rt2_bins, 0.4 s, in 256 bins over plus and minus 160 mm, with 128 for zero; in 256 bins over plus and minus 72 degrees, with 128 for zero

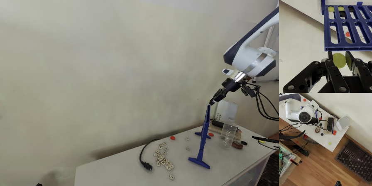R 559 -113 276, 41 32 -86, -60 80 1, 31. Camera 115 542 539, 89 -34 -30, -36 -93 1

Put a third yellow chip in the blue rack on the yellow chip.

0 128 128 128 128 128 128 255
